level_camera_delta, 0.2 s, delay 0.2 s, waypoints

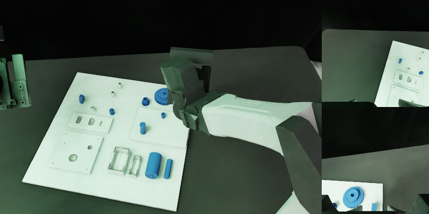R 71 610 537, 11 44 89, 99 0 -12, 45. L -318 506 417, -10 69 71, 99 0 14, 74. Camera 717, 0 78 63, 100 0 0

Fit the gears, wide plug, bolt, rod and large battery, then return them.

R498537503501506499501 L500500500500500500501
